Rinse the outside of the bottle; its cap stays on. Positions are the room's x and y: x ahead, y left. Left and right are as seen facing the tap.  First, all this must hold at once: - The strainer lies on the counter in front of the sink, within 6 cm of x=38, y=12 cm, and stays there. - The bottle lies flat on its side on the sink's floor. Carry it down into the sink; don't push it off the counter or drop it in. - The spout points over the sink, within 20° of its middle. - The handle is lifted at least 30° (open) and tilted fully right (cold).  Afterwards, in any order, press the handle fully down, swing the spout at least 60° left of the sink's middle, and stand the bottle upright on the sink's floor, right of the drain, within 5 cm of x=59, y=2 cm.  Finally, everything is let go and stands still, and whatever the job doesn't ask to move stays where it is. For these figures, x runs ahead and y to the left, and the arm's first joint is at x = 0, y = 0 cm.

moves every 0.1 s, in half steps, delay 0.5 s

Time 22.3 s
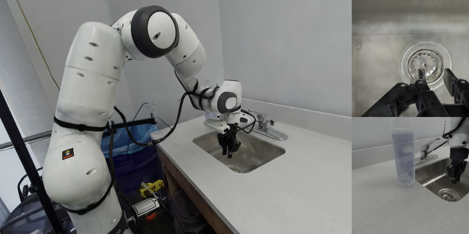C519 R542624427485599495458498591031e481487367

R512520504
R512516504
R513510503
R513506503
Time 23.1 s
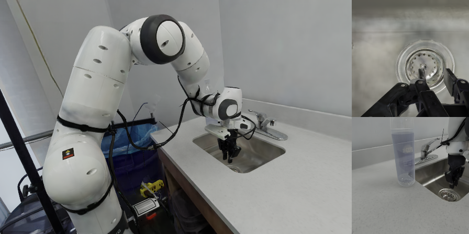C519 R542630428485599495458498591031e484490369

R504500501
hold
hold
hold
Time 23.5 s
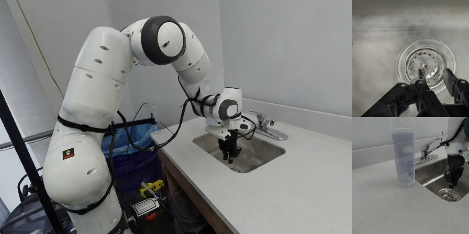C519 R543630428486599494458499591031e484491370

hold
hold
hold
R502522501
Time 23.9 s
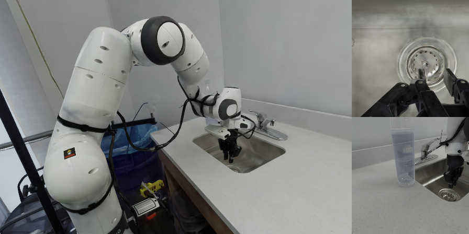C519 R543630429487599494458500591031e484491371

R503542500
R503568500
R506578499
R506576502
R508556503
R506544505
R506534505
R505528504
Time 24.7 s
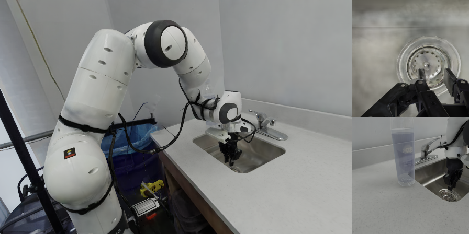C519 R543637428487599494458500591031e486494372

R505524504
R503522502
R504520501
R504520501
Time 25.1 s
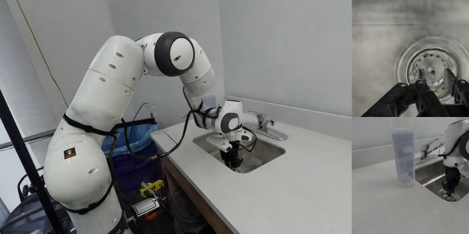C519 R544646428487599494458500591031e490500374

R504520501
R502516501
R502510501
R502504501
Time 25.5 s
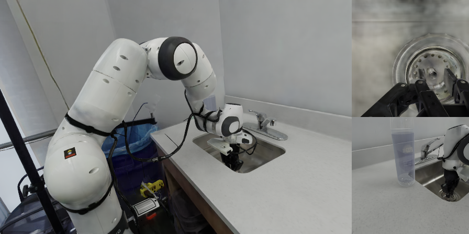C519 R544649428487599494458500591031e491502375

hold
hold
hold
R500500500500500500468
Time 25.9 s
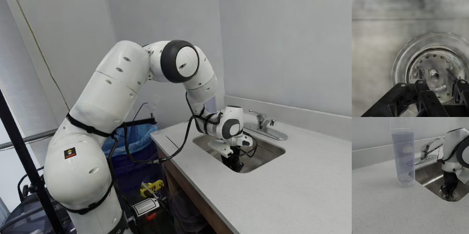C519 R544652428487599494458500591031e492504376

R498500499500500500468
R498500499500500500471
R498500499500500500482
R498494499500500500487
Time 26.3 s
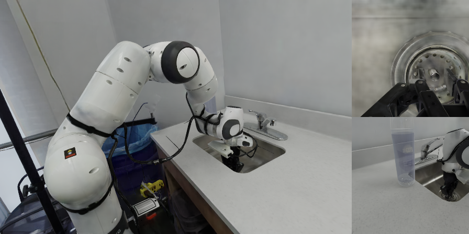C519 R545652429487599494458500591031e492504376

R498488499500500500487
R498458499500500500487
R498426499
R498382499
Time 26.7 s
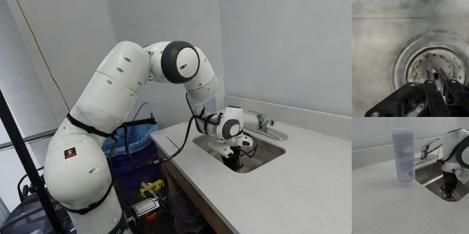C519 R545652429487599494458500591012e492504376

R497344498
R495318496
R489356494
R477360487
R467366484501502506490
R465354486501502508490
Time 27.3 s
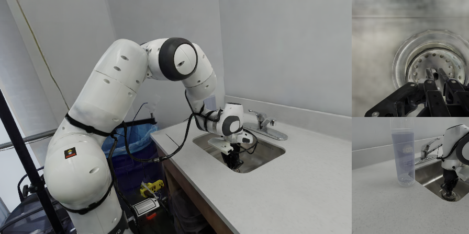C519 R546644429488599493458501591012e489499374

R458340485501500508490
R451332482502496507490
R425348467502486507490
R398366451504476508490
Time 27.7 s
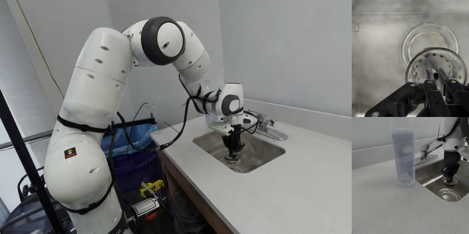C519 R549623430491599493457502590012e482489369

R380410440503468510490
R373444432503466510490
R374468430503466510490
R402482444502474507490
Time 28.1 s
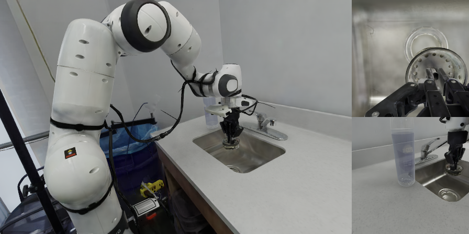C519 R547601429491599492457503590012e473480364

R406488448504474505490
R407490450505472504490
R398494449508468503490
R418492459508474503490
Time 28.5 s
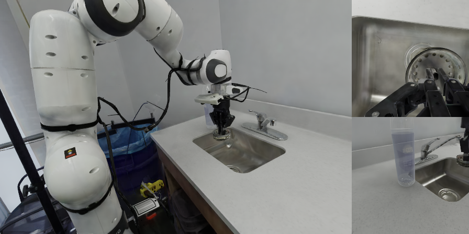C519 R534591423491599490444503583012e462472357

R416496458506474502490
R412502457507472501490
R409506457507470501490
R417524463507476501490
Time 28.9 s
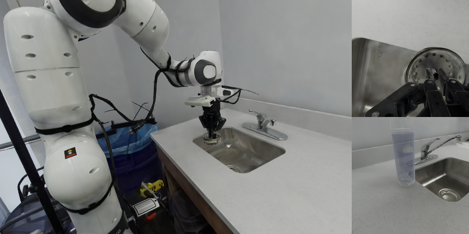C519 R521591416490599488433503574012e453468351

R435532470507482501490
R452538478506488502490
R465530486506492502490
R473526492506494502490
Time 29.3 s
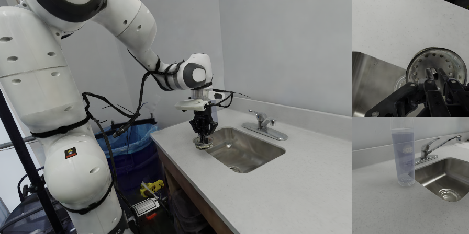C519 R513592411491599487426502567012e446466348

R480524497506494502490
R483522499506494502490
R484522501505496504490
R486522502505496504490
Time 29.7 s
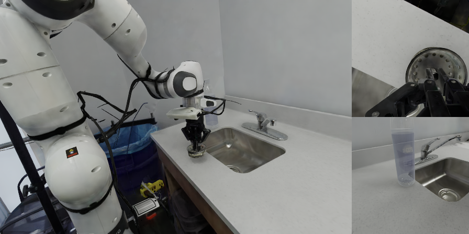C519 R506598407492599487422502562012e443465345

R488522503505496504490
R488522503503496502490
R488520503503496502490
R488514503
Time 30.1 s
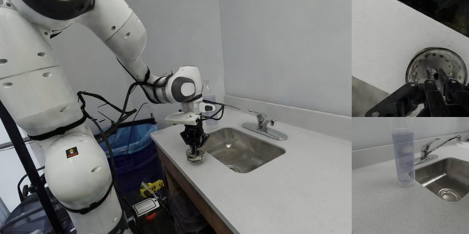C519 R505601406493599487422502562012e443465346

R490508503
R490504503
R490502503
R492502501
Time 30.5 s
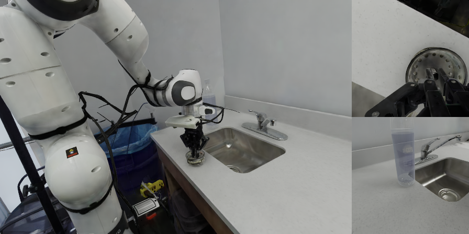C519 R504604406492599488421502562012e444466347

R493502499
R495502496
R496502495
R496502495
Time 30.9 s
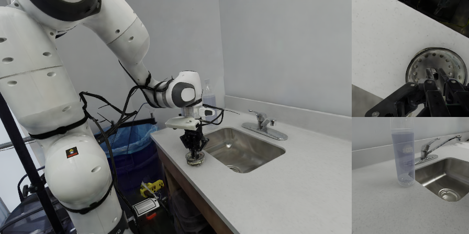C519 R504605407492599488421501561012e445466347

R496502495
R496500495
R496500495
R496500495
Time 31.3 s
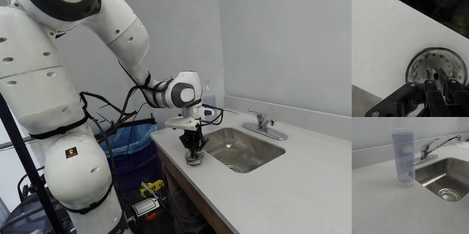C519 R503605407492599489420500561012e445466347

R498500496
hold
hold
hold
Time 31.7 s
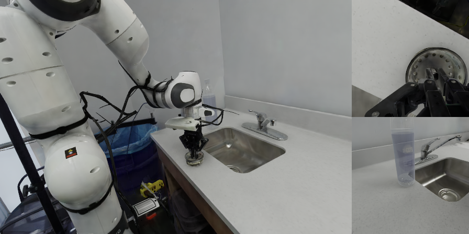C519 R503605407492599489420500561012e444466347

R498500499500500500522
R498500499500500500522
R498500499500500500521
R505494506501500498512
R510472510505498496500
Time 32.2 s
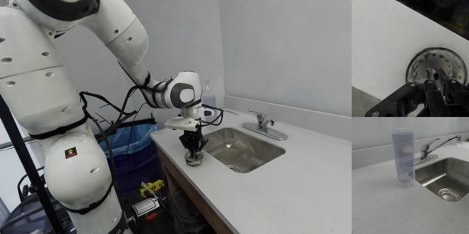C519 R503605406492599489420500561012e444466347

R511452511508498496500
R510412513515494494500
R508378509521492493500
R514366518530488491500
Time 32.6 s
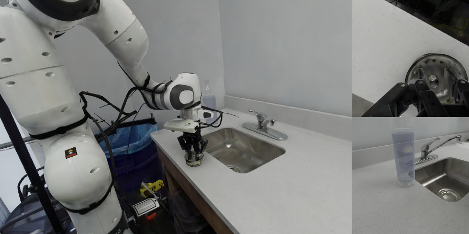C519 R502606405491599488420500561034e443466346

R518368529538484487500
R523404546542482485500
R526440561545480484500
R534470574547480486500
